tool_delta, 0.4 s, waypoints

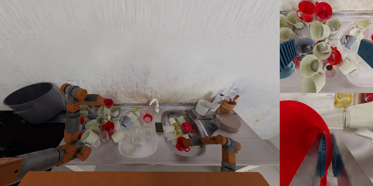R 353 760 322, -19 92 34, 98 14 15, 6. L -315 492 472, 0 87 50, 100 0 -1, 88. Base. Camera 925, -1 63 77, 100 1 0

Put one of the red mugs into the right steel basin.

R487506533500500500494 L500500500500500500500 B500500500
